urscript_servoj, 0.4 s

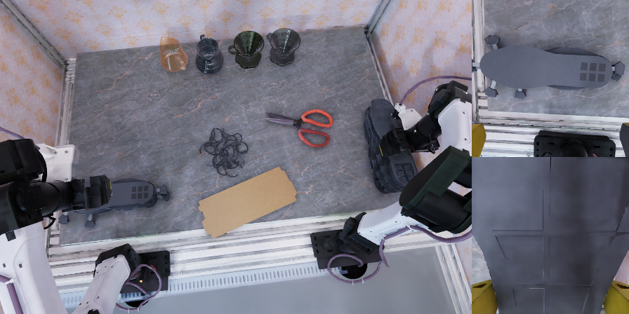R joints -38 97 72 -68 1 -38, 227 -484 105, -4 1 -100, 0 -100 -1, 68. L joints 16 59 77 -89 0 13, 172 342 263, 33 7 -94, 2 -100 -7, 93. Camera -4 3 878, 33 -2 -94, -11 -99 -2
servoj([-0.6671, 1.6847, 1.2632, -1.1830, 0.0154, -0.6631]) # right
rq_move(69) # right
servoj([0.2841, 1.0239, 1.3495, -1.5519, 0.0076, 0.2253]) # left
rq_move(0) # left

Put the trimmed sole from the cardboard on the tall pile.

servoj([-0.6756, 1.6822, 1.2347, -1.1373, 0.0090, -0.6340]) # right
rq_move(32) # right
